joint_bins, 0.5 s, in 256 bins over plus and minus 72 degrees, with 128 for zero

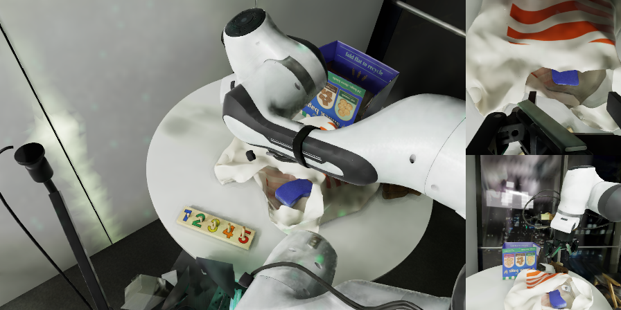R joints 82 -53 -39 -149 -52 101 -91, 361 145 272, 29 -18 -94, -39 -92 6, 75. Camera -213 -4 868, 60 28 -75, 44 -90 2

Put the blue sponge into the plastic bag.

128 128 128 128 128 128 127 223
